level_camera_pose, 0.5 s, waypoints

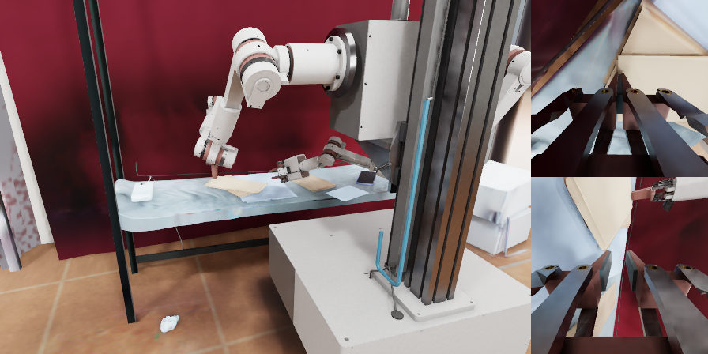R 37 447 1283, -52 41 75, -23 -91 34, 21. L -224 492 1395, 0 100 0, 93 0 -37, 0. Camera 530, 0 34 94, 100 0 0
R509612571448541575477409534021 L444623599500600500593500463000

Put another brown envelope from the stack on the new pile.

R478615584419544539460410520023 L444624599500600500593500463000
